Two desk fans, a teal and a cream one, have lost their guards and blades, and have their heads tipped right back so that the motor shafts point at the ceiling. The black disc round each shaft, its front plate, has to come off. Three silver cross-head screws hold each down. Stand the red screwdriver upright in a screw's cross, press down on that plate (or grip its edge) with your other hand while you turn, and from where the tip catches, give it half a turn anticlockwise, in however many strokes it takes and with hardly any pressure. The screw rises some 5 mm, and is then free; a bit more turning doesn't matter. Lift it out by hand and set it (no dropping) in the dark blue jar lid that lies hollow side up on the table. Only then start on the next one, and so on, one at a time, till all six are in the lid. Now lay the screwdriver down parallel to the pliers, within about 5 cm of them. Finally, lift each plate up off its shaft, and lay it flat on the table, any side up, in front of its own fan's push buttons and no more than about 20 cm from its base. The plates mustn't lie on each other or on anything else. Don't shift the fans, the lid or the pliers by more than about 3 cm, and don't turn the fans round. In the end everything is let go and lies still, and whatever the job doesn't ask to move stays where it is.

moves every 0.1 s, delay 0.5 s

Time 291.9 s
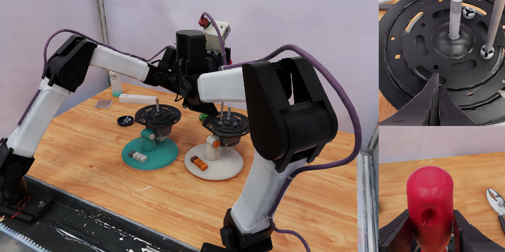C532 R521575440557505582582499443028 L515611453589516456456500410000

R488514495495467498490
R488514494495466498490
R487514493496466498490
R487513492497466498490
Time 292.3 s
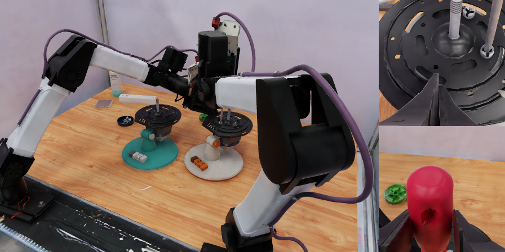C532 R522575441532507595595502468028 L515611453589516456456500410000

R486512491498466498490
R486511492498466498490
R486510492499466498490
R486509492499466498490
